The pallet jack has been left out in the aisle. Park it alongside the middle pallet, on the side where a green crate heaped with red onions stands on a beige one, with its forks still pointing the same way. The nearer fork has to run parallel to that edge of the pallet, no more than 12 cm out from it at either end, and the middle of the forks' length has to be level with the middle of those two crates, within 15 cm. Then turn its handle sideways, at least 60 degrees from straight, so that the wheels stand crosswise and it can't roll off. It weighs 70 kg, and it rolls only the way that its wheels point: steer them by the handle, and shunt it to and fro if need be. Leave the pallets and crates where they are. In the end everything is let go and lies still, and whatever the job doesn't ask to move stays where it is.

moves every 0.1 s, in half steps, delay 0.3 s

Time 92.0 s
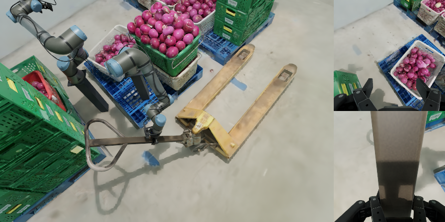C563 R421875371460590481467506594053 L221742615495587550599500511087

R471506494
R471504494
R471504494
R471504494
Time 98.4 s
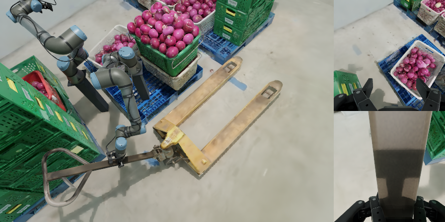C563 R357875328462589475455506589054 L221742615495587550599500511087

R506508506
R506508506
R504508504
R502508504
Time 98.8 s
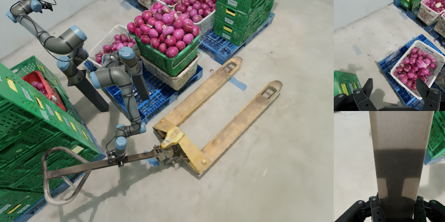C563 R357874329462589475456506589054 L221742615495587550599500511087

R502508502
R500508502
R498508500
R496508500
R494508498
R494506498
R492506499
R490504497
R488504497
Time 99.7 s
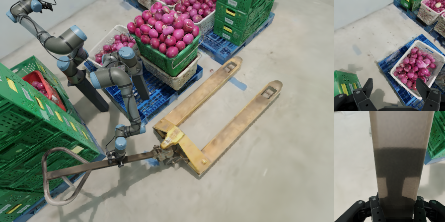C563 R357875328463590476455506589054 L221742615495587550599500511087

R486502495
R485500493
R483500493
R481500491
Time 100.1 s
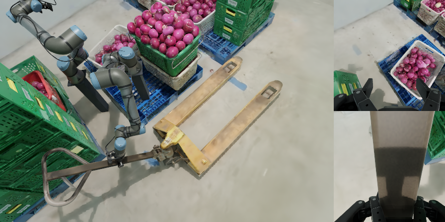C563 R357875328463590476455505589054 L221742615495587550599500511087

R481500493
R481502491
R481502493
R479502491
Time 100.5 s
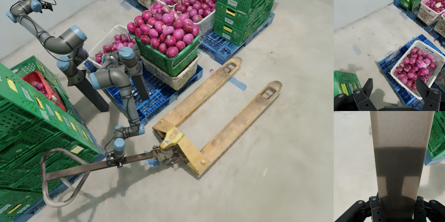C563 R355875327463590476455505589054 L221742615495587550599500511087

R479502491
R479502489
R479502489
R477500490
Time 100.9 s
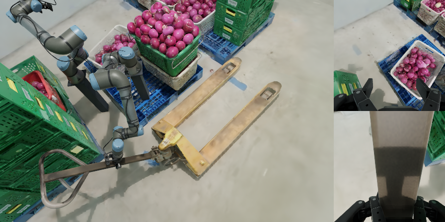C563 R352875325463590476455506589054 L221742615495587550599500511087

R475500490
R475500490
R475502488
R475502488
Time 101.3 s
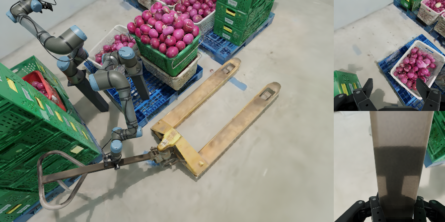C563 R350875324463590476455505589054 L221742615495587550599500511087

R475502488
R475502490
R475502488
R475502488
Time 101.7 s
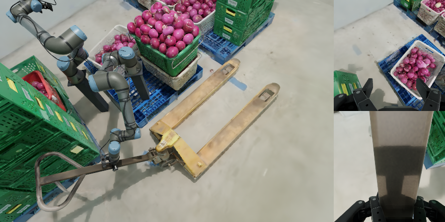C563 R346875321463590476455505589054 L221742615495587550599500511087

R477500488
R481500493
R483500493
R483502493
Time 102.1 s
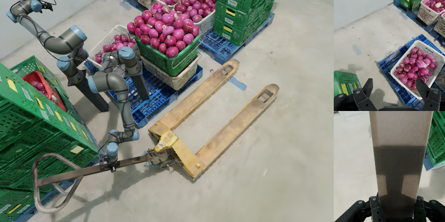C563 R343875320463590476455505589054 L221742615495587550599500511087

R485504491
R483502493
R483502493
R484500495
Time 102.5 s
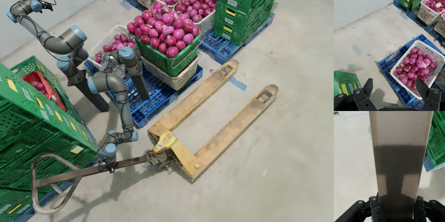C563 R341875318463590476455505589054 L221742615495587550599500511087

R484502495
R488502497
R490502497
R490502497
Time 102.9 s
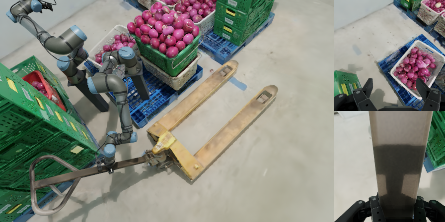C563 R339875317463590476455505589054 L221742615495587550599500511087

R490504497500500500490
R492504497
R492504499
R492504499
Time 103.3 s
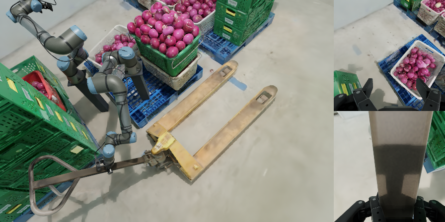C563 R338875316463590476455506589054 L221742615495587550599500511087

R492504499
R490502499
R490502497
R490500497
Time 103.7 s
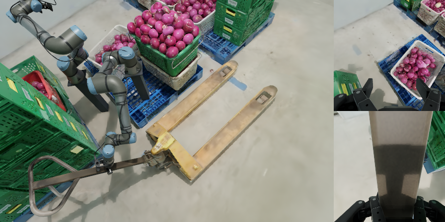C563 R337875316463590476455505589054 L221742615495587550599500511087

R488500497
R488498497
R486498495
R484498495
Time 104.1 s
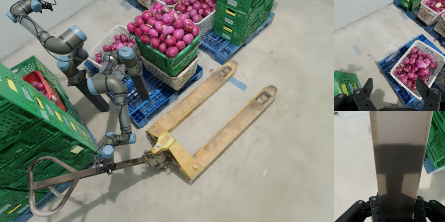C563 R337876315463590476455505589054 L221742615495587550599500511087

R486498495
R490500497
R492500499
R494502500
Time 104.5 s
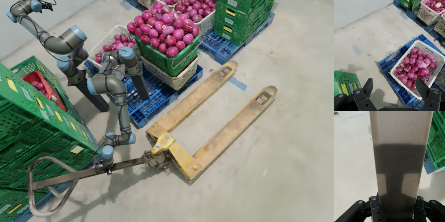C563 R336876315463590476455505589054 L221742615495587550599500511087

R496502500
R496502500
R496502500
R496502500
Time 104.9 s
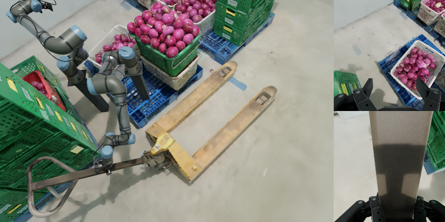C563 R335875314463590476455505589054 L221742615495587550599500511087

R496502500
R496502500
R496502500
R496502500
R496502500
R496502500
R500500502498500502490
R502496502
R512488501496498504490
R520482499496496506490
R526478496496494506490
R530480496496494506490
R530482498496496506490
R530482498496496506490
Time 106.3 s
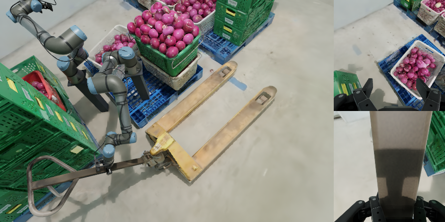C563 R336873315461588474454506589054 L221742615495587550599500511087

R530486498496496504490
R530488496496494504490
R532488494496492504490
R535488491496492506490
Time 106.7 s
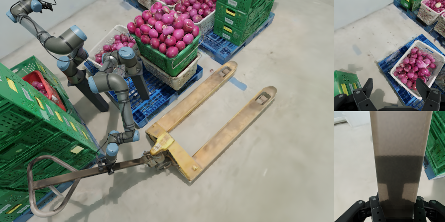C563 R341868314456585470451506587054 L221742615495587550599500511087

R536488493496492504490
R532492496498492504490
R532492496498492504490
R534492494498492504490
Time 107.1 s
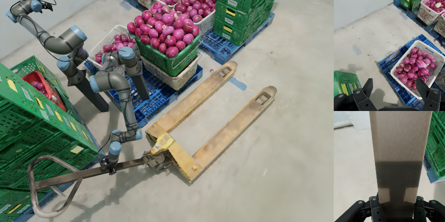C563 R345865312454582466448506585054 L221742615495587550599500511087

R536492493496490504490
R538492493496490504490
R534494494496492504490
R534494494498492504490
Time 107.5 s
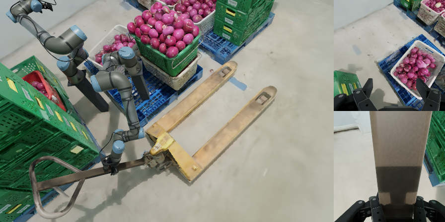C563 R349861310453579462444506582054 L221742615495587550599500511087

R536496493498490502490
R538494493498488504490
R540494493496490504490
R536496493498490504490
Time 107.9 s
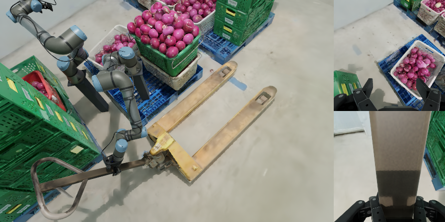C563 R354859309452577457440507579054 L221742615495587550599500511087

R536498495498490502490
R536498493498488502490
R540496493496488502490
R540496493496488502490
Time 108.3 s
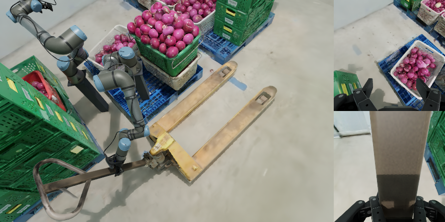C563 R358856307452574452435507576054 L221742615495587550599500511087

R536498495498490502490
R536500495498490502490
R538500493498490502490
R540500493498488502490
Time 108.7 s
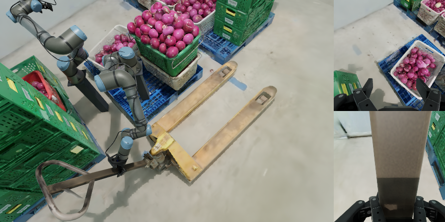C563 R364853305454571447430507571054 L221742615495587550599500511087

R540500493498488502490
R536502495498488502490
R536502495498488502490
R536504495498488502490
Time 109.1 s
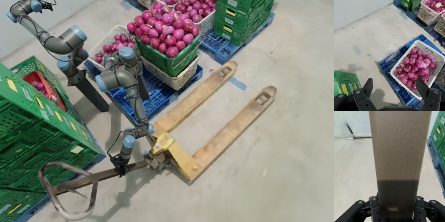C563 R369851304455569443426507567054 L221742615495587550599500511087

R540504493498486502490
R540504493498486502490
R538504495498486502490
R536506495498488500490
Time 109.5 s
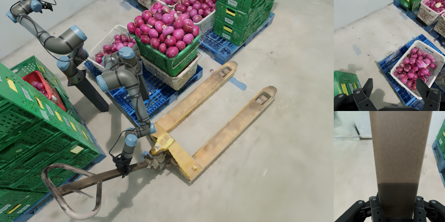C563 R373850302457567439422507562054 L221742615495587550599500511087

R538506493498486500490
R540508493498486500490
R543508491500484500490
R538508493500486500490
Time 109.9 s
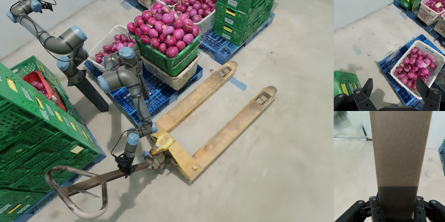C563 R379848300461564434417507555054 L221742615495587550599500511087

R538510493500486500490
R540510495500486500490
R542510493500484500490
R544510493500482500490
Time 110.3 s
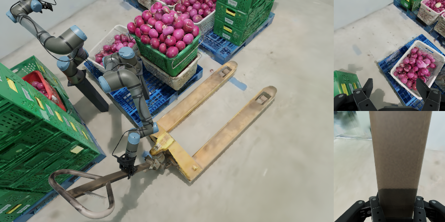C563 R384847299466563430413508548054 L221742615495587550599500511087

R540510493500484500490
R538512495500486500490
R540512495502486500490
R544510495500484500490
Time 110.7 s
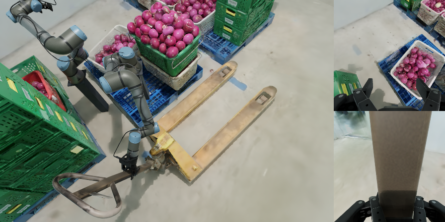C563 R390846297472561426409508540054 L221742615495587550599500511087

R546510497502482500490
R540512497500484500490
R540512497502484500490
R540512499500486500490
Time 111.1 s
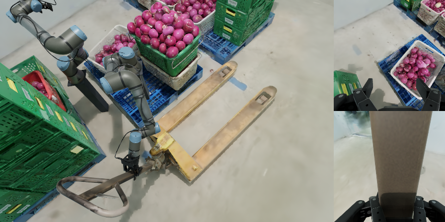C563 R395845295478560423406508533054 L221742615495587550599500511087

R544512499500484500490
R544512499500484500490
R542512499502484500490
R540512503502484500490
